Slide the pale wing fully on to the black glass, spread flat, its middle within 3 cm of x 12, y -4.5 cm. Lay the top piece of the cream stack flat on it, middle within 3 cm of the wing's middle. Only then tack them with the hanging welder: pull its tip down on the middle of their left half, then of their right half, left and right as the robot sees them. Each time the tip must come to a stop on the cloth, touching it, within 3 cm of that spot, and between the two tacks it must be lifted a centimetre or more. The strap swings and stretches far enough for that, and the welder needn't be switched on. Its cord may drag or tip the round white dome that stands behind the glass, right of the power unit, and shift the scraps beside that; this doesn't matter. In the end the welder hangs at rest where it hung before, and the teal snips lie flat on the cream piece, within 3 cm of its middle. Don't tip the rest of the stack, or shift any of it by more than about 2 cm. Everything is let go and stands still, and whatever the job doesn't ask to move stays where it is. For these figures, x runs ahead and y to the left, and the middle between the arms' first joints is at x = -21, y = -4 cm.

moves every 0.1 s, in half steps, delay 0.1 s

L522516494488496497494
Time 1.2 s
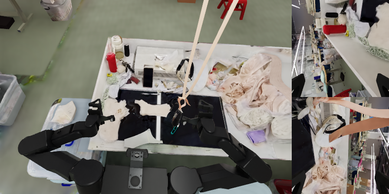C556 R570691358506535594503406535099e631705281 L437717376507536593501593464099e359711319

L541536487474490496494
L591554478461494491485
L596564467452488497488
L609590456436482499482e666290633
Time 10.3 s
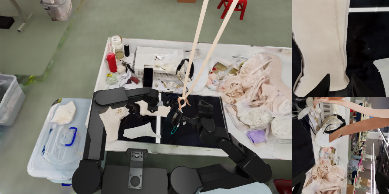C556 R570691358506535594503406535099e631705281 L516759392501600500489500401029e447684366

L504502496
L502502496
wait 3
L504520502
L509540507
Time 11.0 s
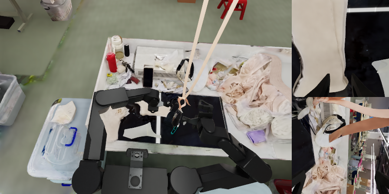C556 R570691358506535594503406535099e631705281 L517759392501600501488501401029e448685367

L505542510
L500548506498496502500
L496542504e512518503
L498536504e510516503
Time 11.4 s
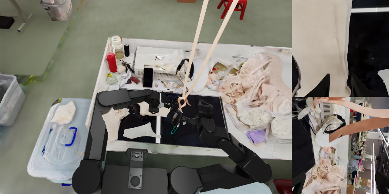C556 R570691358506535594503406535099e631705281 L518766392501600500489500401029e451687367

L496524502
L498514504
L498512502
L498512502
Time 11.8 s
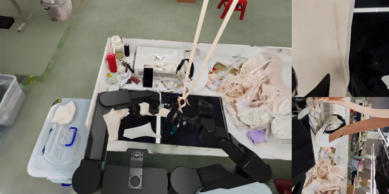C556 R570691358506535594503406535099e631705281 L518767392501600500489500401029e451688367

L498512500
L498512502
L498508500
hold
hold
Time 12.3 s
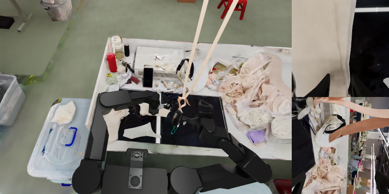C556 R570691358506535594503406535099e631705281 L518768392501600500489500401029e451689367

hold
L500500500500500500471
L500500500500500500471
L500500500500500500485
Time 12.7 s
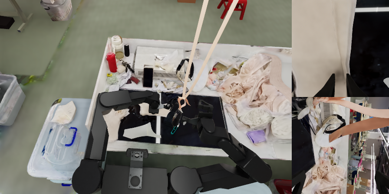C556 R570691358506535594503406535099e631705281 L518768392500600500489500401008e451689367

L500500500500500500493
L500500500500500500493
L500500500500500500493
L498480496
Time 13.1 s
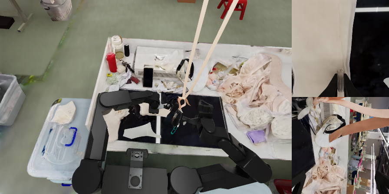C556 R570691358506535594503406535099e631705281 L518768393500600500490500401008e451688367

L496462494
L484458471500498498493
L476458450
L459464429500500498493
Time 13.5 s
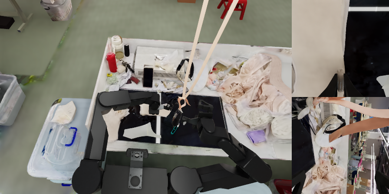C556 R570691358506535594503406535099e631705281 L516766388499600500492500400008e448686367

L452478419500496498493
L451486405
L451486401498502500493
L449486405498498500493
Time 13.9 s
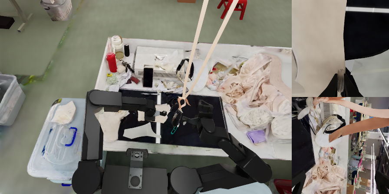C556 R570691358506535594503406535099e631705281 L508764373501600501497501400008e438681366

L447486407498500500493
L447488409498500500493
L450488411500500502493
L457496429500500502493
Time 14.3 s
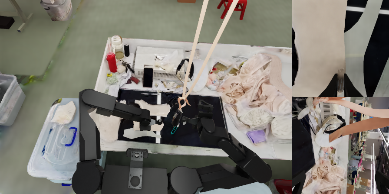C556 R570691358506535594503406535099e631705281 L501764357501600501501501400008e432679365

L464506446e476504498
L472520470e482520505
L481530481
L487524485
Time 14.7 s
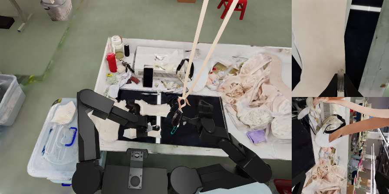C556 R570691358506535594503406535099e631705281 L497767351502600502501502400008e430679365

L487510491
L492498495
L492498495
L492498495
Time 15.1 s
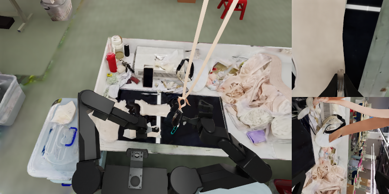C556 R570691358506535594503406535099e631705281 L497768350501600501501501400008e430681365

L492498497
L492498501
L494498502
hold
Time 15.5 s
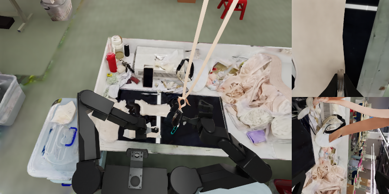C556 R570691358506535594503406535099e631705281 L496768350501600501501501400008e430681365

hold
hold
R499516490497496516500 L500500500500500500523
R499530482492492535500 L500500500500500500523
R512550467487496543500 L500500500500500500517
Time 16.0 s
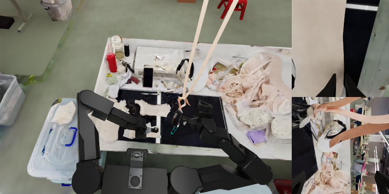C556 R569694357493537593520410538099e630702269 L496768350501600501501501400028e429681365

R505556462485494549500
R507568457481494547500 L500476502
R505572462481492549500 L500452504e479478489
R502574468480492552500 L477422522508500497500e450450473
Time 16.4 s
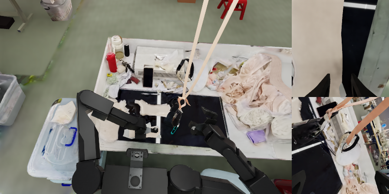C556 R568702351472536589546424545099e626693247 L494766349498600499501499400029e426678363

R500574474478490554500 L460402533516502495500
R493574482480490554500 L427410543524502496500
R497576492480494556500 L415426540526504496500
R486580505480490558489 L403438539526504498500
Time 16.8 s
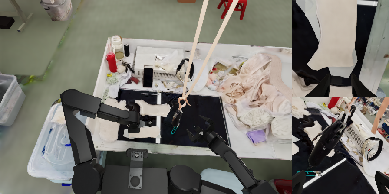C556 R564714346448529580565453559099e623686242 L481750357501599512498512401029e410669354

R487586519480492556489 L403438541526504498500
R478584534482490557488 L403440541526502498500
R468584536480488558494 L403438543526502498500
R465568549485492539495 L408442539524502498500e407494410
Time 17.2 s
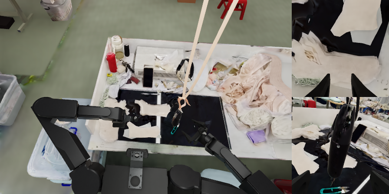C556 R559728351433511573572490568082e627691255 L461738365502596529493529405029e388666339

R462554555489496521500 L415444540524500496500
R450528558495498510500 L436456535520498499500
R446520558 L452464533516496497500
R447508548 L477478522508498499500
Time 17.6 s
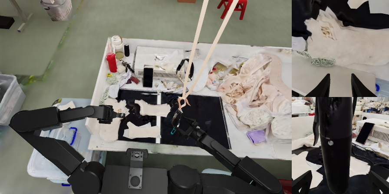C556 R550736362431510572572500569081e631701273 L447731369503591541490541409029e375667326

R459502543 L489482517506494498500
R480494527 L499488512
R495492514 L499488512
R504496506 L499488512
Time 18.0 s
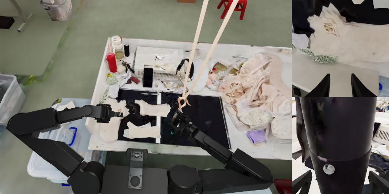C556 R544737366430509571571501570081e631707282 L446730370504591541492542409029e373667324

R506496506 L499490512
R504496506 L499492510
R504496506 L500494506
R502496504 L500496504
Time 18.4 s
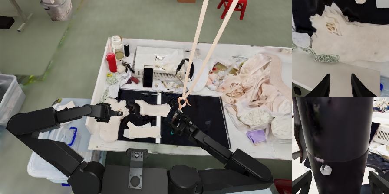C556 R544737367430509571571500570081e631707282 L446729371503590543493543410029e373667324

hold
hold
hold
R500500500500500500460
R500500500500500500460
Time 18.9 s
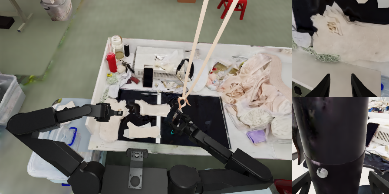C556 R544736367430509571572500570065e631707282 L446729371503590543493543410029e373667324

R500500500500500500460
R500500500500500500460
R500500500500500500462
R500500500500500500462
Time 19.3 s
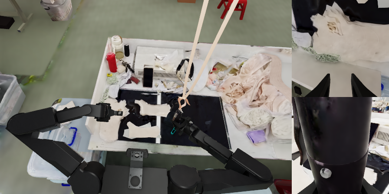C556 R544737367430509571572500570039e631707282 L446729371503590543493543410029e373667324

R500500500500500500462
R478488498
R456476495
R405470483503484508490
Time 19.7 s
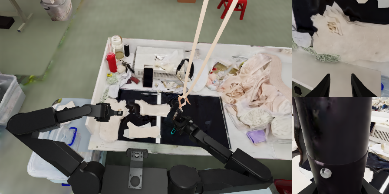C556 R543735370434511575575500566039e629710288 L446729371503590543493543410029e373667324

R359472468505470516490
R349482469505466518490
R356486470505466516490
R362492470505468516490
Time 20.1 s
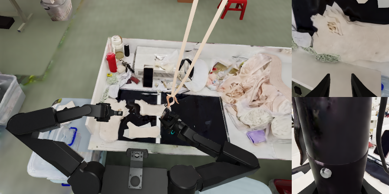C556 R520732368422502563563504578039e624719303 L446729371503590543493543410029e373667324

R362494470505468516490
R370498471501470514490
R382502478501474512490
R413518486501480510490
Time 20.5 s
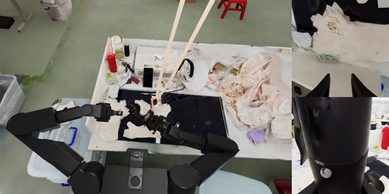C556 R494728363411491546545506589039e613730322 L446729371503590543493543410029e373667324

R439532490498486506490
R472548494496494500490
R486552495
R493550492
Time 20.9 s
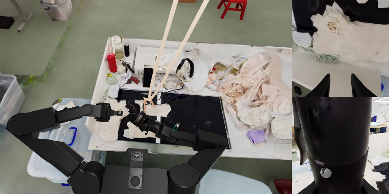C556 R487735363410488541541506591039e606737328 L446729371503590543493543410029e373667324

R493546492
R493542492
R493542492
R493534490
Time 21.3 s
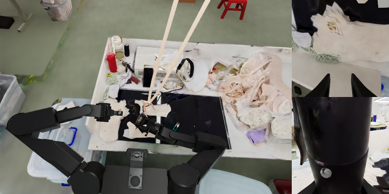C556 R487739363410488541541506591039e606739327 L446729371503590543493543410029e373667324

R491524491
R491522491
R491520491
R491520491
R491520491
R493520492
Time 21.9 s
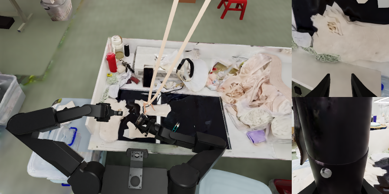C556 R487739363410487541540506591039e606740327 L446729371503590543493543410029e373667324

R498518494
R498518496
R498516496
R498514496
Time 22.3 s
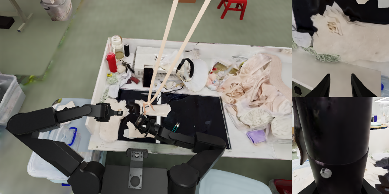C556 R487740362410487541540506591039e606740327 L446729371503590543493543410029e373667324

R498514496
R498514496
R498514496
R498514496
R498514496
R498514496
R498514496
R498514496
R498514496
R500488496
R500464496
R534440496498506498490
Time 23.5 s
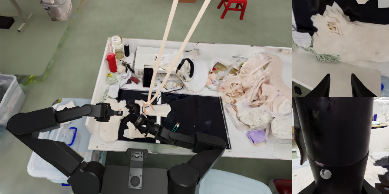C556 R487740363410491542541509591039e607738325 L446729371503590543493543410029e373667324

R566420495504512498490
R600428491508516495490
R614446494508520493490
R592476492504516494490
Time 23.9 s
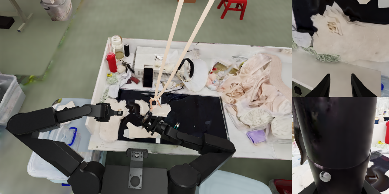C556 R505734364415499553553508584038e616731316 L446729371503590543493543410029e373667324

R566486491506512496490
R529504490504506502490
R509514489506500504490
R503516492
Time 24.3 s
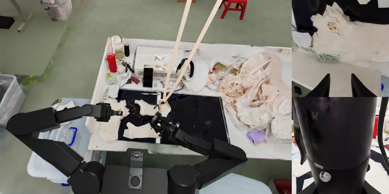C556 R510737362417498555555507583038e622727308 L446729371503590543493543410029e373667324

R506516500
R509514507
R506516506
R508516505
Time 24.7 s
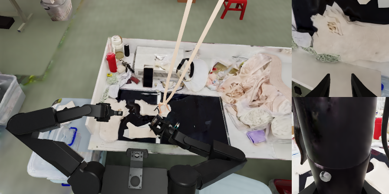C556 R510740361416495554554506584038e622729307 L446729371503590543493543410029e373667324

R509514507
R509514507
R509512507
R509512507
R509512507
R509512507
R509512507
R509512507
R509512507
R509512507
R509512507
R509512507
R511486507
R513458507
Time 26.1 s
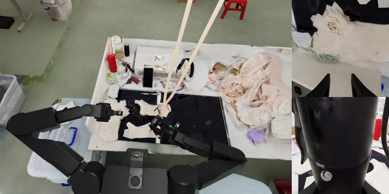C556 R510740362416498555555507583038e623727305 L446729371503590543493543410029e373667324

R534422506500506496490
R561390506506510496490
R601398509514518493490
R619426508513520491490
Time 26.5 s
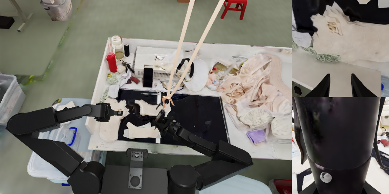C556 R524730364421505561561508579038e627717295 L446729371503590543493543410029e373667324

R627456511507524487490
R626462519509526487490
R594492519507518491490
R563522514508512495490
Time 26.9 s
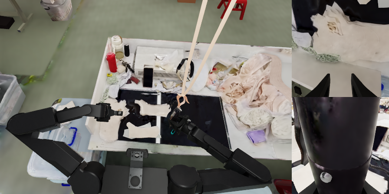C556 R544729366430510570571501571038e631708281 L446729371503590543493543410029e373667324

R528542506506506500490
R512546501
R506516502
R502494504
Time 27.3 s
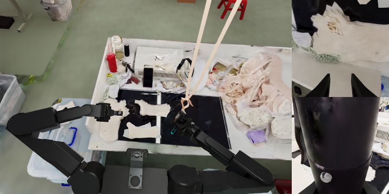C556 R547738366431510572572501569038e631707279 L446729371503590543493543410029e373667324

R498480504
R498480502
R498480502
R498480502
R498482502
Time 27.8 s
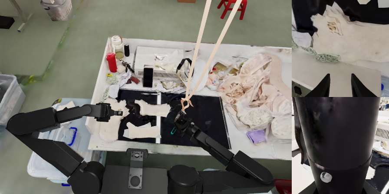C556 R547738366431510572572501569038e631707279 L446729371503590543493543410029e373667324

R498488500
R498488500
R498490500
R500494500
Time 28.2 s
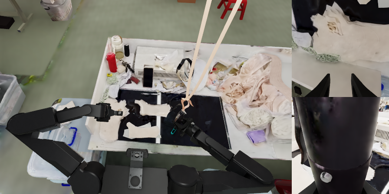C556 R547737366431509572572501569038e631707279 L446729371503590543493543410029e373667324

hold
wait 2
R500498500500500500535
R500498500500500500535
R500500500500500498530
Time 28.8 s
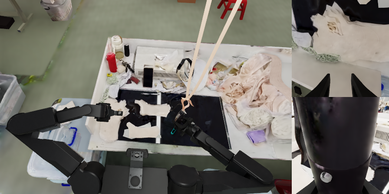C556 R547737366431509572572500569062e631707279 L446729371503590543493543410029e373667324

R500502500500500498510
hold
hold
hold
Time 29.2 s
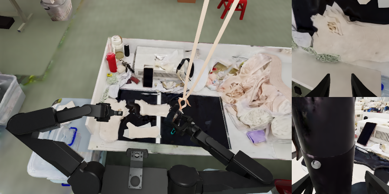C556 R547737366431509572572500569071e631706278 L446729371503590543493543410029e373667324

R521508486500482494500
R544516475499466488500
R590530494501468480500
R602538501500462476500
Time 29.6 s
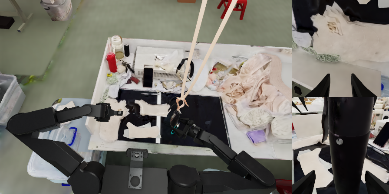C556 R551741356412516544544496590071e631706279 L446729371503590543493543410029e373667324

R573538517500460478500
R546530533501458480500
R511528535501450484495
R505530542503452484495
